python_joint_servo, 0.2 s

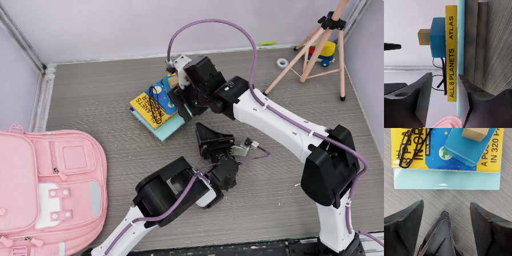R joints 38 120 106 -33 0 -1, 425 35 158, 53 43 -73, 64 -77 0, 64. L joints -59 141 66 75 -65 91, 386 3 76, 99 11 -1, -1 2 -100, 32. Camera -30 49 897, 46 -2 -89, -8 -100 -2
right.servo_j([0.667, 2.092, 1.850, -0.582, 0.000, -0.019])
right.gripper.move(0.064)
left.servo_j([-1.025, 2.462, 1.144, 1.313, -1.126, 1.587])
left.gripper.move(0.032)

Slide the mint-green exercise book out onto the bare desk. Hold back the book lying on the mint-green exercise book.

right.servo_j([0.668, 2.103, 1.844, -0.563, 0.004, -0.014])
right.gripper.move(0.062)
left.servo_j([-1.013, 2.469, 1.148, 1.316, -1.119, 1.587])
